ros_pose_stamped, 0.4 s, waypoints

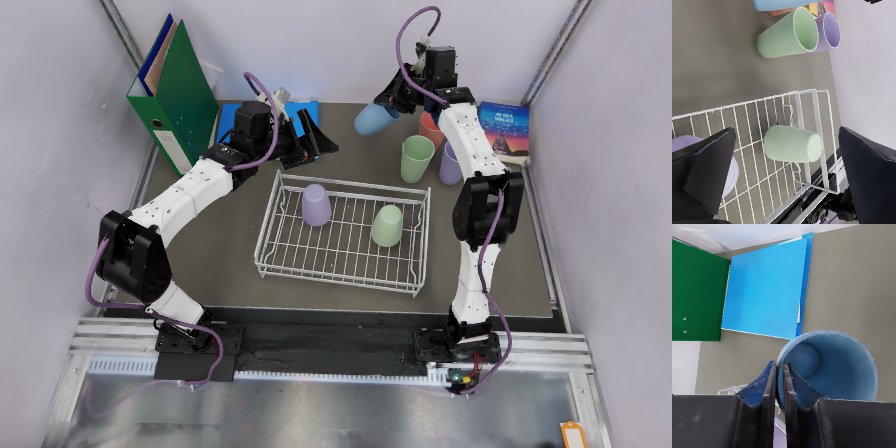R 549 -112 254, 67 58 -47, 16 -73 -67, 6. L 380 28 254, 59 -69 -42, -21 -64 74, 85. Camera -191 -28 970, 47 2 -88, 3 -100 0
right_pose: {position: {x: 0.5491, y: -0.1118, z: 0.2537}, orientation: {x: -0.855, y: 0.062, z: -0.364, w: 0.363}}
right_gripper: {position: 0.0059}
left_pose: {position: {x: 0.3796, y: 0.0278, z: 0.2540}, orientation: {x: 0.842, y: 0.043, z: 0.329, w: 0.425}}
left_gripper: {position: 0.0853}

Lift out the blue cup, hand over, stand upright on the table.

right_pose: {position: {x: 0.5758, y: -0.1114, z: 0.1746}, orientation: {x: -0.912, y: -0.088, z: -0.382, w: 0.122}}
right_gripper: {position: 0.0000}
left_pose: {position: {x: 0.3554, y: 0.0358, z: 0.2182}, orientation: {x: 0.895, y: -0.129, z: 0.362, w: 0.225}}
left_gripper: {position: 0.0861}
